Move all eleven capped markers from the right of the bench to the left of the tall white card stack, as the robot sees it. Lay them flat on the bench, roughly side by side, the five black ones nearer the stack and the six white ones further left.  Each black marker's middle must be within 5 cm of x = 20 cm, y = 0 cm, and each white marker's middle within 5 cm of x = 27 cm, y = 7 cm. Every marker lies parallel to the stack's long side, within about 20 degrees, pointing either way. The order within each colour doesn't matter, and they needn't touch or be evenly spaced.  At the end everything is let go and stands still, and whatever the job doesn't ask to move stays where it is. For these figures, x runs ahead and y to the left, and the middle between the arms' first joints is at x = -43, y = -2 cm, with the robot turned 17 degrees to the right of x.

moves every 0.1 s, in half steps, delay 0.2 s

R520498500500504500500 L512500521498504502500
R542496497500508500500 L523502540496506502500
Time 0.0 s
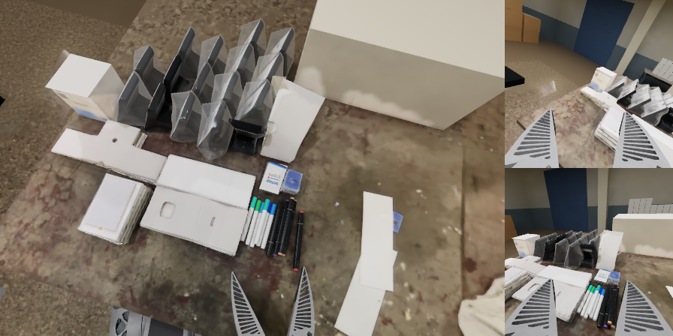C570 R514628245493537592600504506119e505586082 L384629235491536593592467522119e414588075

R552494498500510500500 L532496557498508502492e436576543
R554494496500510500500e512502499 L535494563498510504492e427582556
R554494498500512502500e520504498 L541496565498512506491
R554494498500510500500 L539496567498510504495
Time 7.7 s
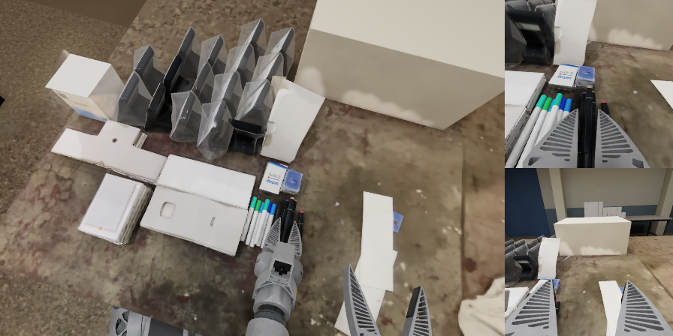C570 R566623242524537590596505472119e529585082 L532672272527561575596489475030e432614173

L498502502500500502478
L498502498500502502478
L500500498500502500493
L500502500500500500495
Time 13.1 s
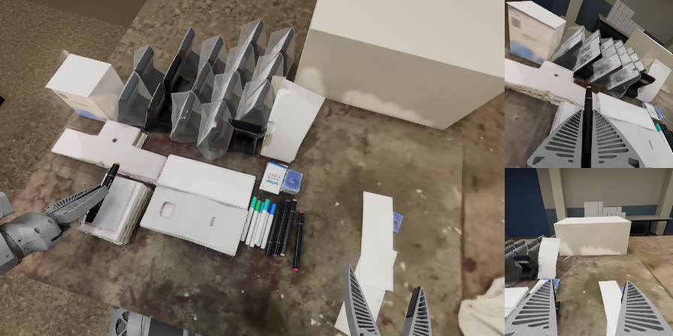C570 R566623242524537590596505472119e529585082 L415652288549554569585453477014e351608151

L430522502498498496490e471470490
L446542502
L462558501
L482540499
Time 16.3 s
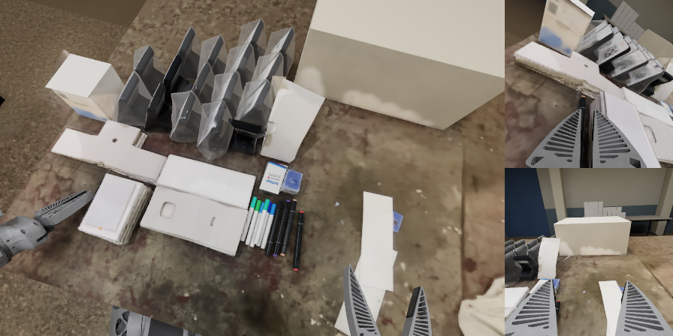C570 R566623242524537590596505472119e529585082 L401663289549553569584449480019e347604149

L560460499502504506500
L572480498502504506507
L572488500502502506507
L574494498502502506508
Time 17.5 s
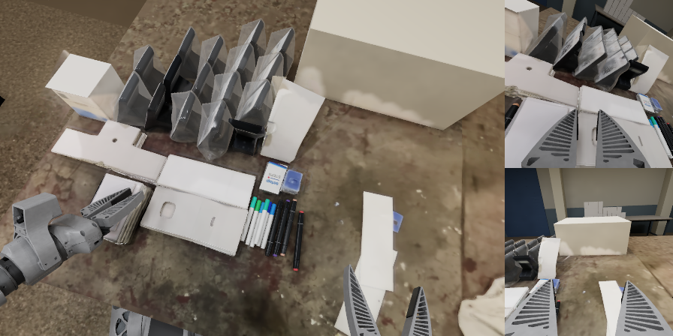C570 R566623242524537590596505472119e529585082 L440653286545558567589461474036e361614160

L569492493502502504500
L569496491504502506500
L569496491504500506500
L569494491502500504505e536510523
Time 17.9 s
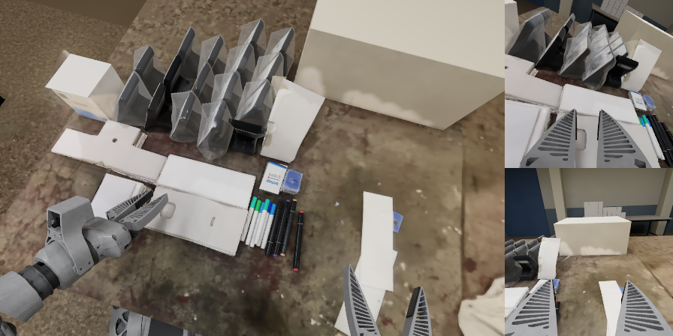C570 R566623242524537590596505472119e529585082 L454653284543560567590465473039e368617164

L569492493502500502505e536508525
L565494493502500504505
L565496493
L569496493502500504500
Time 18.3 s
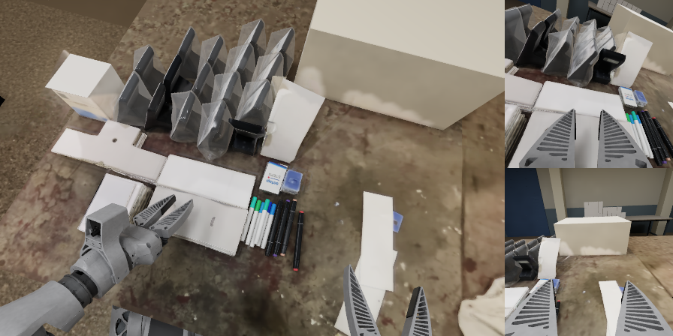C570 R566623242524537590596505472119e529585082 L469652281542561568591469472044e377620168

L569496493502502504500
L569494493502502504505
L565496493502500504505e572512504
L567496491502500504505e579512496
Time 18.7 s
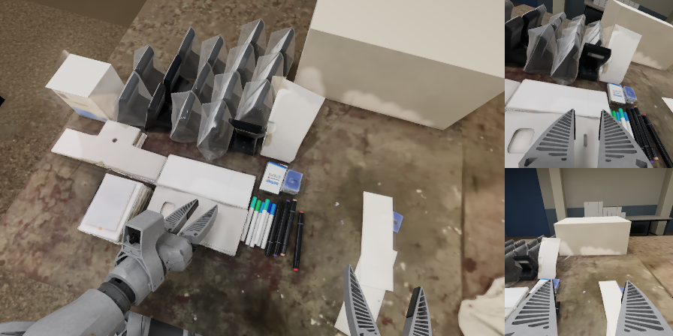C570 R566623242524537590596505472119e529585082 L483652279541562567591472470046e388621172

L580502478500502502500
L576504482500502504500
L569502489500500504500
L567498491502500504505e572496498
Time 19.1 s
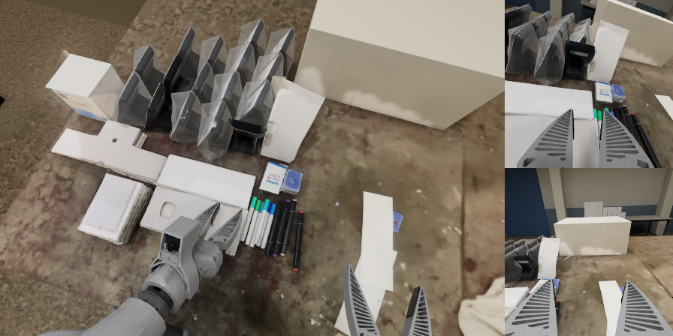C570 R566623242524537590596505472119e529585082 L497652276539563567592476469050e401622173

L567498489502500504500e575494492
L578510472498504504500
L572516476500502506500
L562518481501500508500
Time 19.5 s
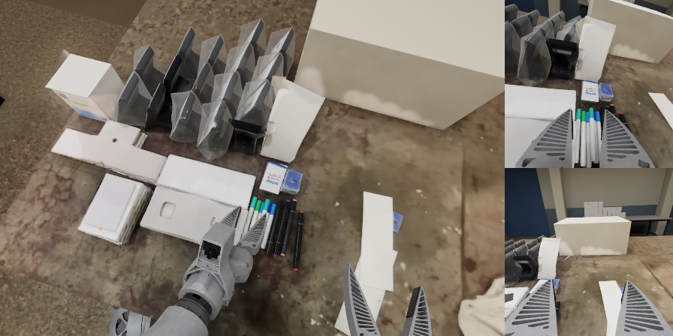C570 R566623242524537590596505472119e529585082 L511653273538564567592480468054e413621173

L560522479501500508500
L556528476503502508500e549490484
L550532474503502508500e546492480
L538526473
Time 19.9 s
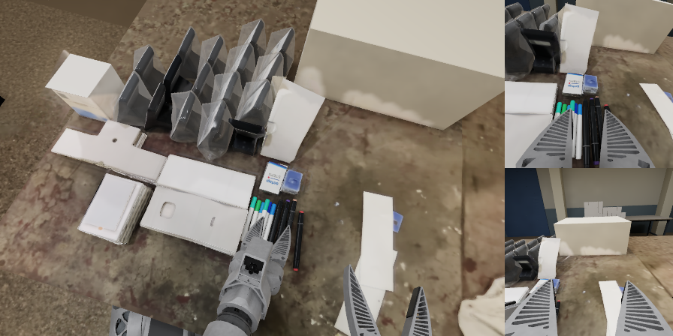C570 R566623242524537590596505472119e529585082 L522657269533564569593487467054e422618174

L528522482500500504500
L530524482500500506500
L528522482500502504500
L519512489
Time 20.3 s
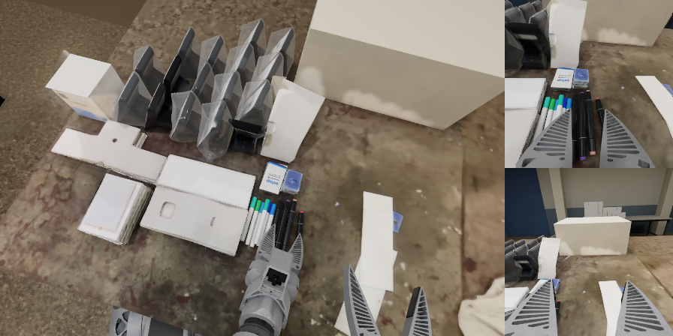C570 R566623242524537590596505472119e529585082 L531663263532566568593491465054e428617172

L515510493502500502500e517496489
L517510493502500504500e519494489
L519512485
L513510491
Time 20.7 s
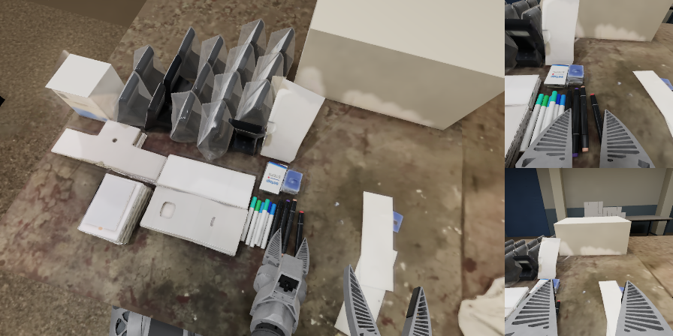C570 R566623242524537590596505472119e529585082 L533665262531566568593493465054e431616171

L509510493502500502500
L509508493
L508506495
L508508495
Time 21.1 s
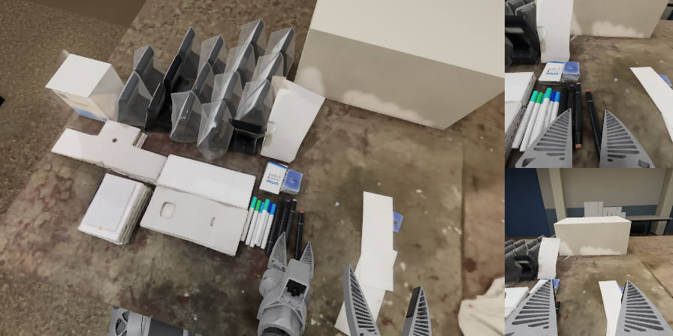C570 R566623242524537590596505472119e529585082 L536666260530566568593494464054e433615171

L506506496
L502504498
hold
hold
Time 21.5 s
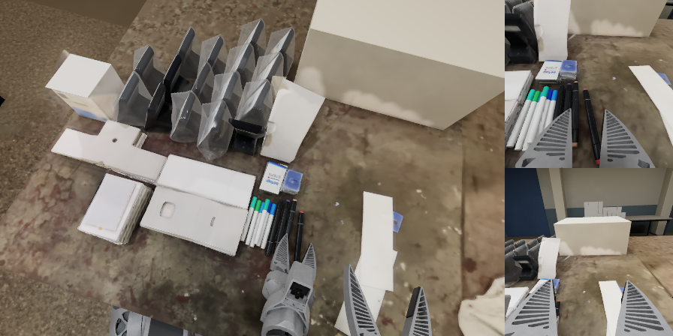C570 R566623242524537590596505472119e529585082 L536667260530566568593494464054e433614171

hold
L498508498
L498516498
L498526500
L500528502
L499522508
